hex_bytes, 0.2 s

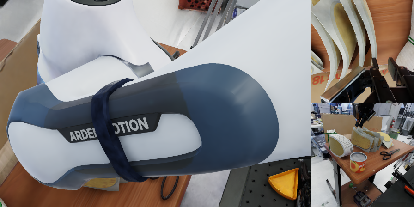R -165 533 290, -30 95 1, -41 -12 -90, 24. Camera 670, 0 81 59, 100 0 0

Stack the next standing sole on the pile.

7FF7F6814800800800BA4
